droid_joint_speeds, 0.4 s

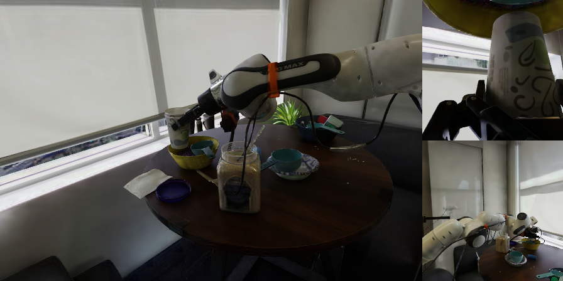R joints -5 54 25 -58 14 162 -39, 938 174 144, 74 41 -53, -48 88 1, 81. Camera 297 622 389, 68 -63 -38, -70 -71 -8

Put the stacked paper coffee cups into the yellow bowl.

[0.08, 0.18, -0.05, 0.22, -0.01, -0.03, 0.01, 0.08]
